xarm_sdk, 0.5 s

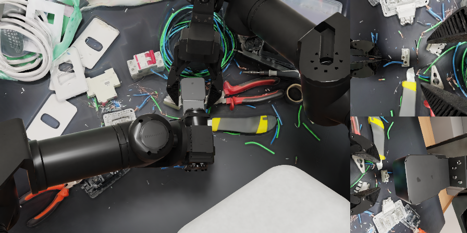R 375 -47 75, -65 29 -71, 41 91 0, 58. L 272 -10 13, 1 0 -100, -29 -96 0, 2. Camera 161 61 1077, 19 -6 -98, -31 -95 0
right.set_servo_cartesian([375.2, -46.8, 75.2, 179.7, -45.0, 156.1])
right.set_gripper_position(534)
left.set_servo_cartesian([271.9, -9.8, 12.9, -179.8, -0.3, -16.9])
left.set_gripper_position(20)

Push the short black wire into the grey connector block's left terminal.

right.set_servo_cartesian([375.1, -46.8, 75.1, 179.8, -45.0, 156.1])
right.set_gripper_position(531)
left.set_servo_cartesian([272.3, 8.6, 49.4, -179.7, 0.1, -26.4])
left.set_gripper_position(0)
